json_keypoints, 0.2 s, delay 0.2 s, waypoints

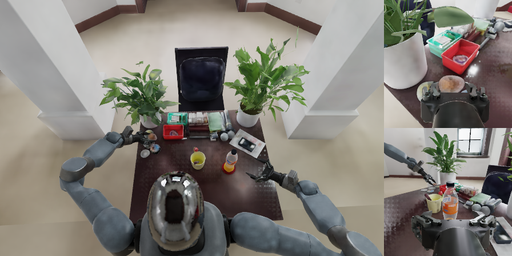R 357 -367 202, 61 72 -34, 76 -65 0, 102. L 657 221 62, 42 -60 -68, -82 -57 0, 69. Camera -92 -40 1299, 55 -1 -84, -5 -100 -2
{"right": {"points": [284.3, -453.1, 242.7, 310.8, -327.4, 202.4, 403.9, -406.5, 202.2]}, "left": {"points": [606.1, 293.4, 142.9, 620.1, 195.5, 61.7, 693.4, 246.8, 61.7]}}

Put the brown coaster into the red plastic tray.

{"right": {"points": [284.6, -453.3, 243.0, 310.0, -327.3, 202.3, 404.3, -406.6, 201.9]}, "left": {"points": [594.3, 233.5, 185.1, 634.1, 149.2, 100.9, 682.8, 205.2, 100.6]}}
